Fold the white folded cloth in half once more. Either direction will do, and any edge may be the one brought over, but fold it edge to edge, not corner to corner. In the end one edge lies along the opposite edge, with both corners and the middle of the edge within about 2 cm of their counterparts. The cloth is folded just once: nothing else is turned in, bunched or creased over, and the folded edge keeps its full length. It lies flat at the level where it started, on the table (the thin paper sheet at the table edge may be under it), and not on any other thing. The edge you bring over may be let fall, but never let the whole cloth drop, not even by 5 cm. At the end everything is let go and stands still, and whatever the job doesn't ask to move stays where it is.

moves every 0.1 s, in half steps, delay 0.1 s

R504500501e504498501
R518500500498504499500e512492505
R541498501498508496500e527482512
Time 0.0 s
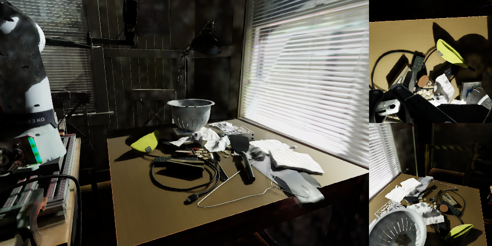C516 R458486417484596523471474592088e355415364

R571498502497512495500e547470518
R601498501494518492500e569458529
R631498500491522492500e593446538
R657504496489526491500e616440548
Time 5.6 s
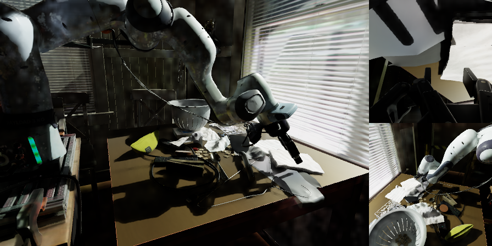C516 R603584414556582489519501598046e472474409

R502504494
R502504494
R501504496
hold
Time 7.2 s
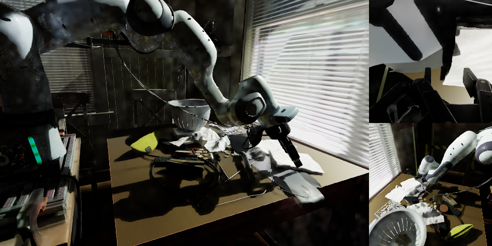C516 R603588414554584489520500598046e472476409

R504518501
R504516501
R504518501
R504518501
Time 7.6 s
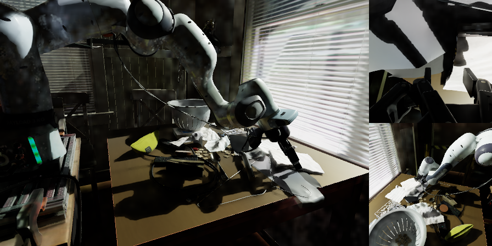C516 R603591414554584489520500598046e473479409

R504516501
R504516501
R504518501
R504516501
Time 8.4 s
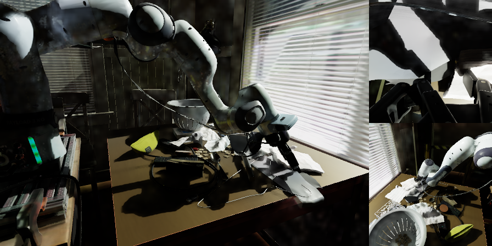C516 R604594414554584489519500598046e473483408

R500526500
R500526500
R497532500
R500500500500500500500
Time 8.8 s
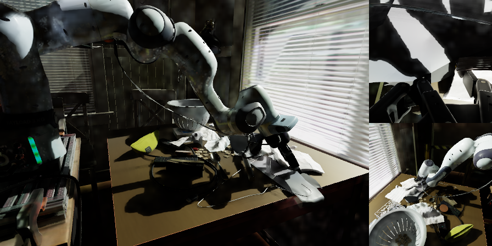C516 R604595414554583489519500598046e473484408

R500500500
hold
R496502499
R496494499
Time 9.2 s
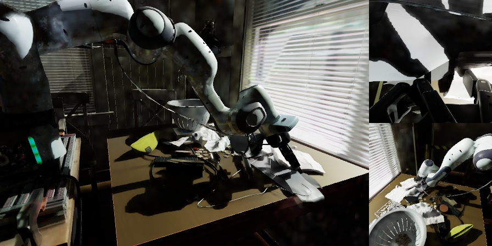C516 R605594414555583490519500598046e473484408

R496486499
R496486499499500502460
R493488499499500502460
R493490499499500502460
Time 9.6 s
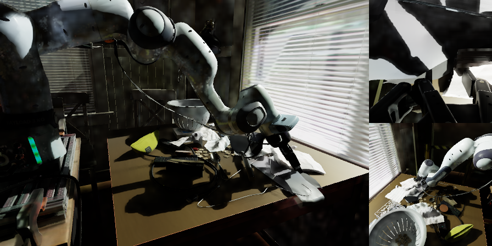C516 R605594414555583490519499598029e473484408

R491494498499500502467
R490494497499500502476
R490496497499500502485
R490496497499500502491
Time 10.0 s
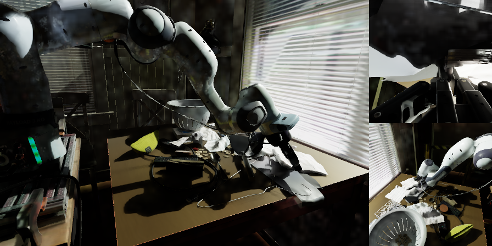C516 R606593414555583490519499598009e473484408

R491496498499500502491
R491496498499500502491
R492496501
R495498503
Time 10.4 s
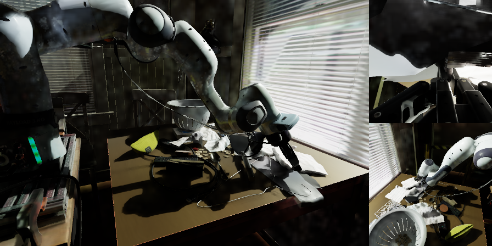C516 R605593413554583489519500598009e473483408

R497498503
hold
hold
hold
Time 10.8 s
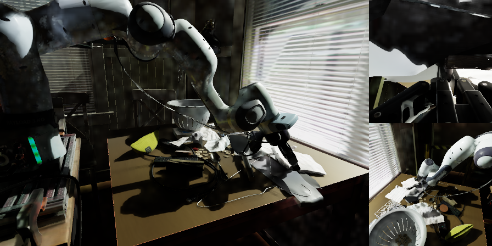C516 R604593414554584489519500598009e473481408

hold
hold
hold
hold
R504498501
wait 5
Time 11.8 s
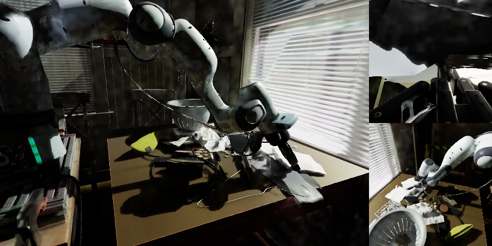C516 R604593414554583489519500598009e473481408

hold
hold
hold
hold
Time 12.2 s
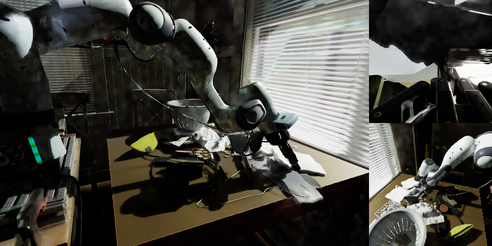C516 R604592414554583489519500598009e473481408

R505482507
R508460515498502499491
R510440522
R508428525
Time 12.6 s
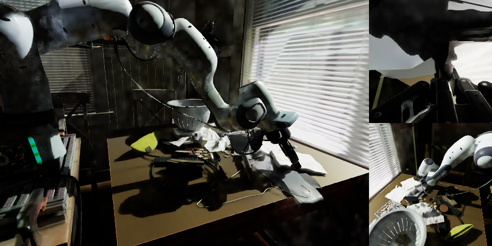C516 R606589416556582490519499598009e473480409

R500424516
R493424502498504506491
R488428493499504507491
R483432489498502509491
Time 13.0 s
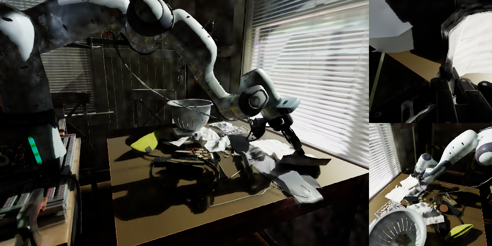C516 R609577419558581490520499598009e472474410

R479454491498502509491
R477476494498500509491
R474496497498500509491
R474506497498498509491
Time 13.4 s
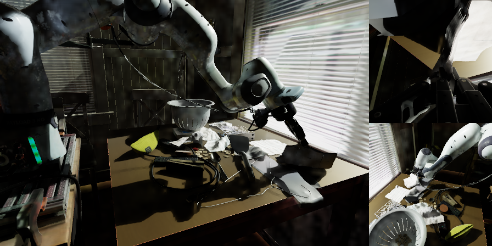C516 R610570418557581489521499598009e471469410

R477508496498498509491
R478504498499498507491
R483500499498498506491
R486498501
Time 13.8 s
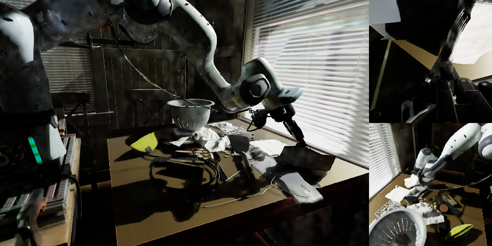C516 R607572417555582488521500598009e471468410

R493498502
R496498502
hold
hold
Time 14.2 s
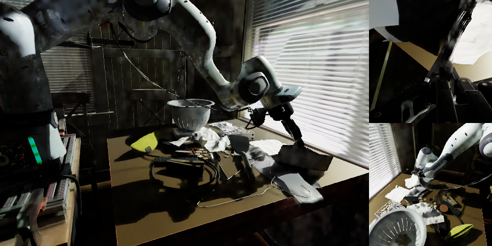C516 R606571418554583488520501598009e470467410

R503502500
R503502500
R504502501
R504502501
R504502501
R504502501
R504502501
R504502501
R504502501
R504502501
R504502501
R504502501
R504502501
R509500520
R512498541
R517504561
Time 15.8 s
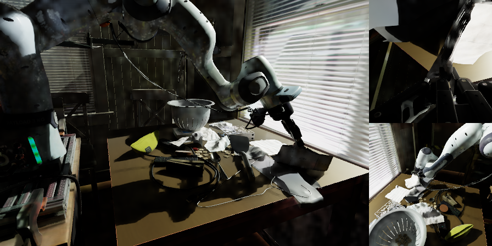C516 R607571420555583489519501598009e470468411

R516510571
R519522571
R522530568
R524534562
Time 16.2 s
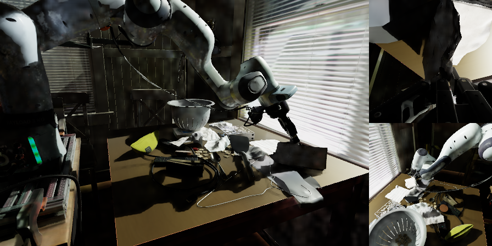C516 R608572430554583489519500598009e470472414

R527536561
R527534561
R527534564
R521538549500504497527
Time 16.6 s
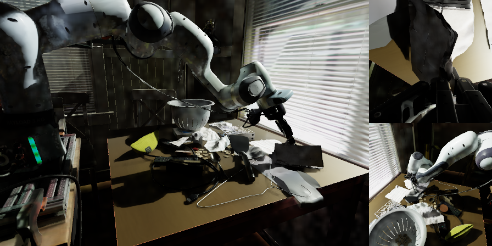C516 R610577439553584489519500598009e470482415

R517542533501504496527
R508544512499502494527
R503542500499502494517
R498540490500504497508
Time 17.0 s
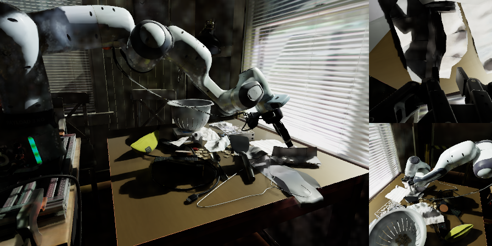C516 R610582444554583490519500598037e470491415

R496536486
R493536486
R493534486
R491536489
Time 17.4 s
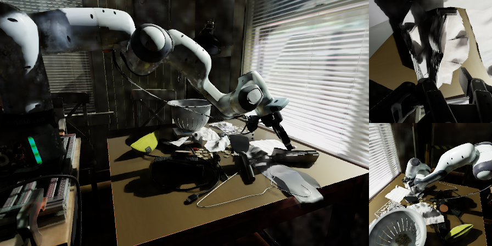C516 R610585442554583489520501598036e470493415

R489538488
R488540490
R487538494
R485536496
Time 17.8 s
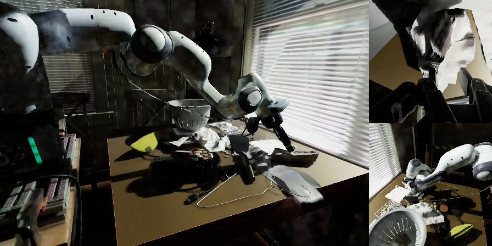C516 R610586441555583488520501598036e470494414

R486536498
R486534498
R489528501
R493514502
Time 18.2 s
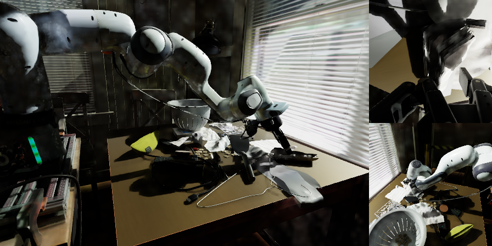C516 R609590440554583488520501598036e470495414

R497504503
hold
hold
hold
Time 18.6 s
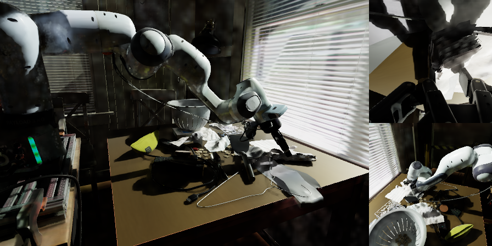C516 R609590441555583489521500598036e470496414

hold
R498498496
R498498496
R498496496
R500496497
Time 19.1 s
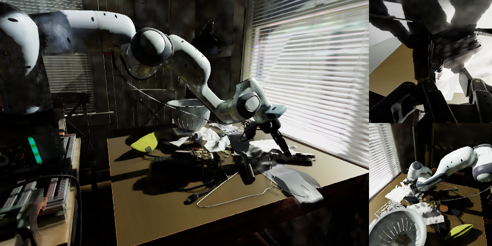C516 R609591441555583489521500598036e470496415

R500496497
R500496497
hold
hold
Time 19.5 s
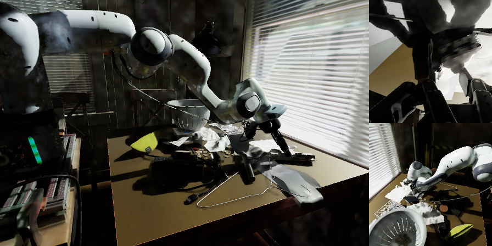C516 R609590441555583489521500598036e470495415

R500478500
R499458502
R492426501501498506500
R484402500503498513500
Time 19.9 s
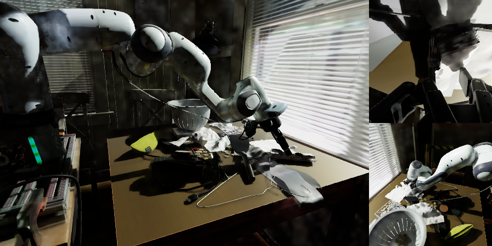C516 R609587441555583488521500598036e470490416

R473386495503498518500
R460382495504498524500
R460416498503496521500
R465454502503496515500
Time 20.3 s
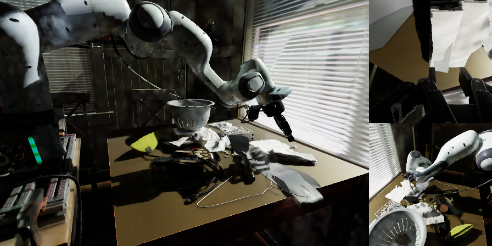C516 R607568439549586489523500597036e469475417

R473488501501494511500
R480508502501494508500
R489510501501496506500
R496504505
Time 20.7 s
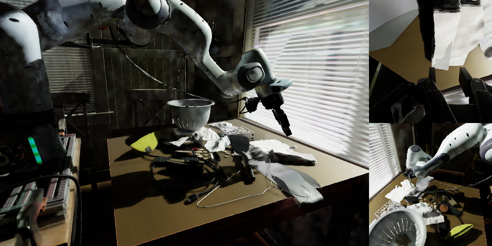C516 R604568439546588489522500598036e468470417

R502496504
R503494503
R504494498
R504496498
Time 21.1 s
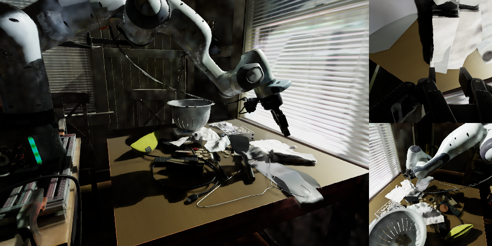C516 R604568440546588490521500598036e469469416

R504500498
hold
hold
R503502503
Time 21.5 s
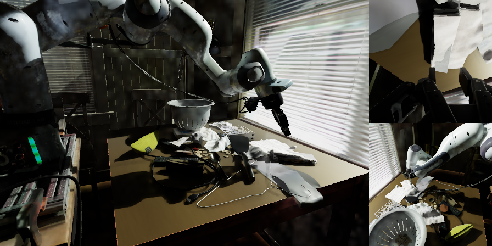C516 R604568440545589491521500598036e469469416

R504500501
R504500501
R504500501
hold
R503502500
R503504500
R503504500
R503504500
R503504500
R503504500
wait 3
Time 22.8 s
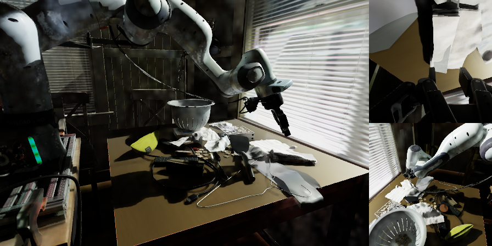C516 R604568440545589491520500598036e469470416

hold
hold
hold
R506526487498500490510
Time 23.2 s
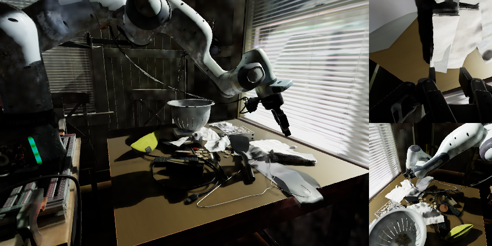C516 R604568440546589491520500598036e469471416

R513552475495500481510
R512550476495500481508
R509562476495500478500
R507556480495498478500
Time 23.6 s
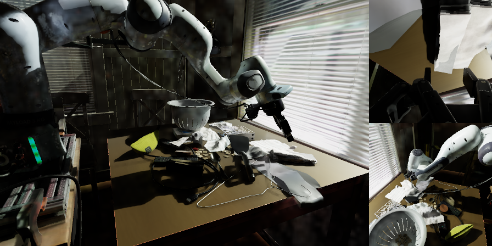C516 R607576436553584489521499598046e469476417

R508548481494498476500
R506532484494498482500
R502526491495500488500
R503518497496500492500
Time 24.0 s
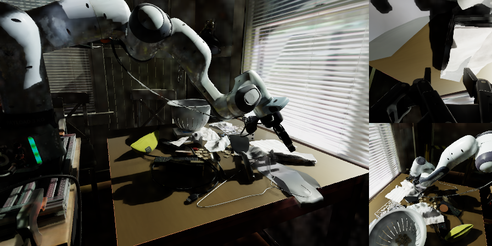C516 R607583433558581488521500598046e469482418

R506514502498498493500
R507514504499498494500
R509514502
R510514501
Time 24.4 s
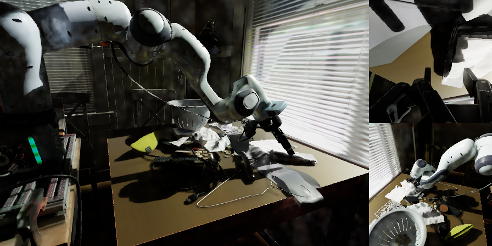C516 R607586434558580487521500598046e469484418

R510514498
R510514498
R510510498
R510504498499500494460
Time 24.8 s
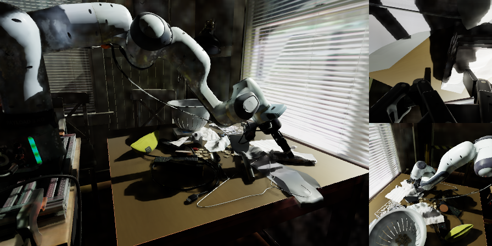C516 R607589434558580488521500598045e469487417

R510500498498500496460
R508498496498500496460
R505498497498500496467
R504500495500500497476
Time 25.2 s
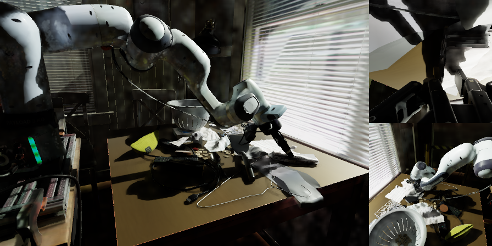C516 R608589434559580488521500598015e469488417

R504500495498500499485
R501500498498498499491
R501500498500498497491
R500500500501500498491
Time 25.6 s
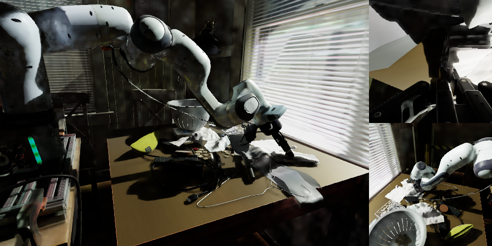C516 R608589433560579487520501598009e469489417

hold
hold
hold
hold
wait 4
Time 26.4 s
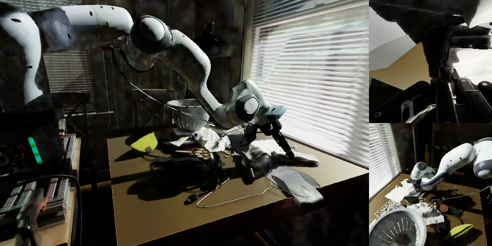C516 R608589433560579487521500598009e470488417

R501476496
R503450490
R501430480
R496416473
R486412460
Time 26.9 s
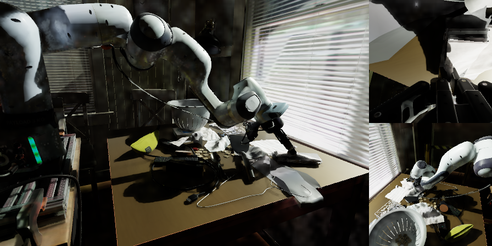C516 R611583432562578488521498598009e470485416

R479414451498498506491
R472436443496498507491
R468458445498496509491
R466478456499496507491
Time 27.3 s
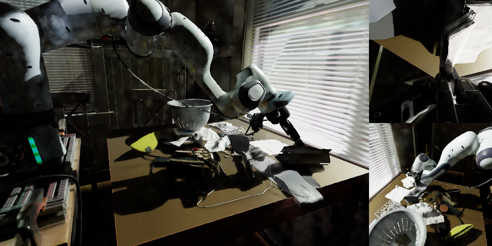C516 R611573424562577486522500598009e470476415

R467490465499496507491
R471494473501496506491
R473492480501496506491
R477490484501496506491
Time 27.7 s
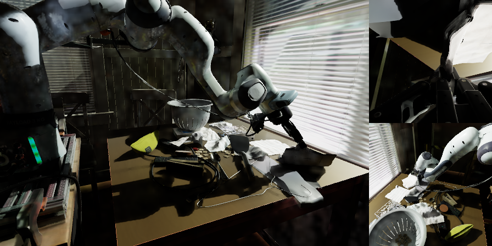C516 R609573418562577486522500598009e470472414

R479488485501496506491
R482486485501496506491
R482486485501496506491
R482486487501496506491
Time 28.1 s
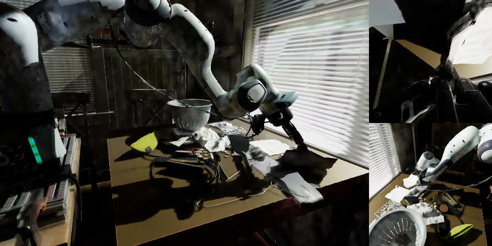C516 R608573415561578486522500598009e470471413

R484486494499496504491
R484486500
R485486503
R486486504
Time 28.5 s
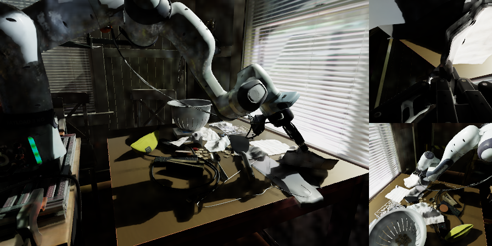C516 R608573414561578486522500598009e470470412

R486486504
R487488503
R489490501
R493496499
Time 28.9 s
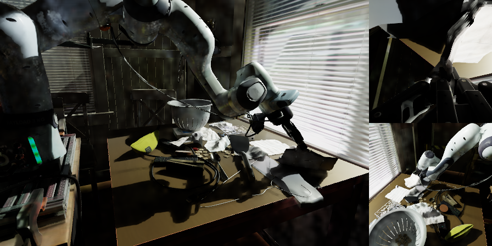C516 R607572414561578487520500598009e470468412

R496500499
R498504499
R501504498
R503504500
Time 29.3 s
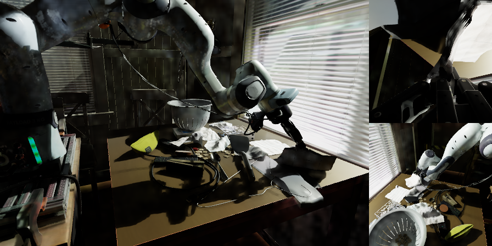C516 R606571414560579487520500598009e470466412

R503502500
R503502500
R503502500
R503502500
R503502500
R503502500
R504502501
R504502501
R504500501
R504500501
R504500501
R504502501
R504502501
R503502500
R503502500
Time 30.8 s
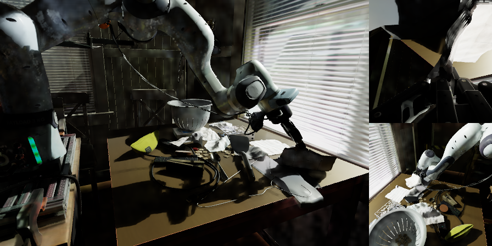C516 R606571414560579487520501598009e470466412

hold
hold
hold
hold
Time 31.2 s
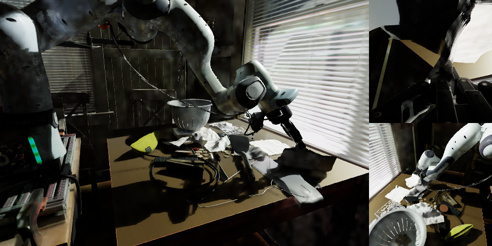C516 R606572414560579487520501598009e470467412

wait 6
R505496522
R510492545
R513498566
R514504577
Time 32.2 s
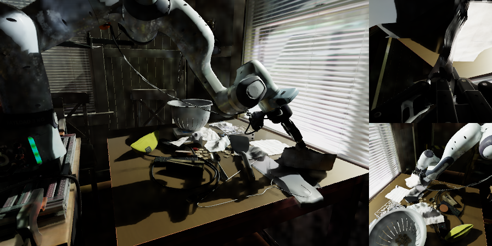C516 R607571420560579487520500598009e469469414

R516518578
R518528572
R520534569
R523538566
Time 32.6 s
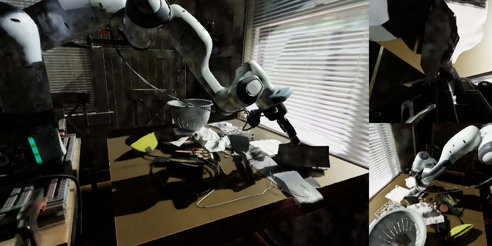C516 R609574431560579487520501598009e469475417

R523536563
R519534558
R517530551
R513522534
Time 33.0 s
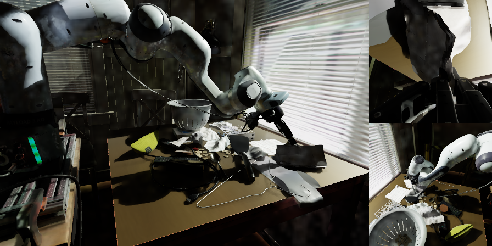C516 R610578438560579487520501598009e469482418

R514516527
R512512523
R512512520
R510512522
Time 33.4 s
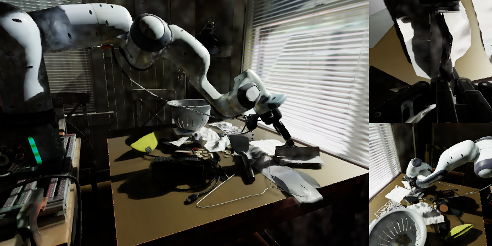C516 R611580442560579486520502598009e469488418

R510512519
R512512517
R510512516
R509508511
